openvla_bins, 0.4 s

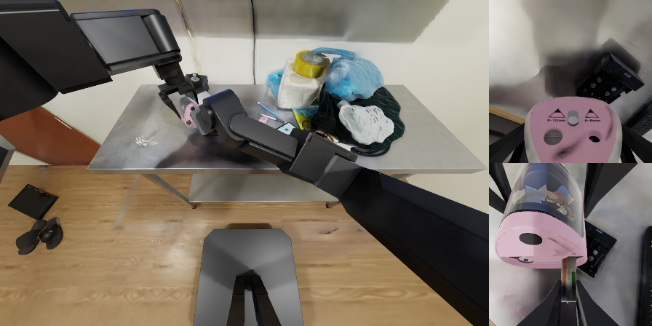R -119 -132 444, -42 -9 90, 80 -51 32, 13. L -189 -181 472, 15 67 73, 79 -52 32, 76. Base. Camera 423, 0 -50 -87

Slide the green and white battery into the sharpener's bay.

126 123 129 126 135 124 0 129 127 127 128 129 127 139 128 128 128
